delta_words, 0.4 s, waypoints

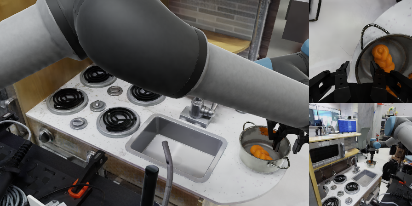R 346 646 610, -1 100 0, -99 -1 13, 40. Camera 701, 0 63 77, 100 0 0

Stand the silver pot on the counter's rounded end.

R up 36 tipaway 0 open 1
